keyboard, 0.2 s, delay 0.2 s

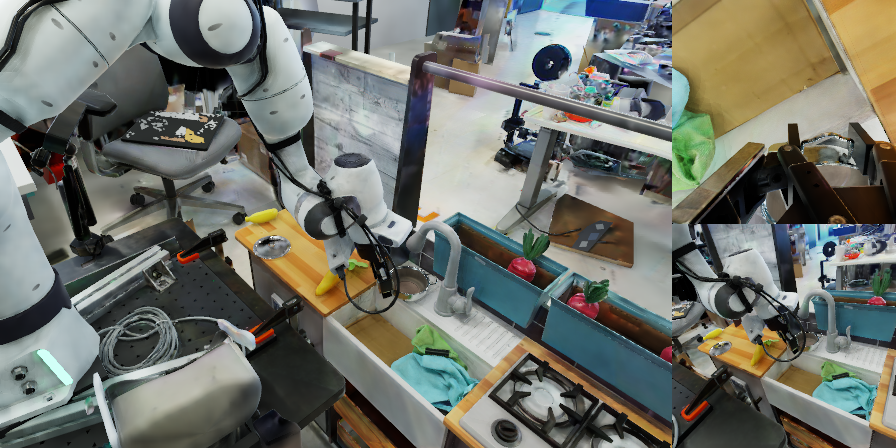R 110 722 745, 23 97 2, -17 2 99, 37. Camera 743, 0 59 81, 100 0 0

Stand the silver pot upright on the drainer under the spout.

> f1 x37
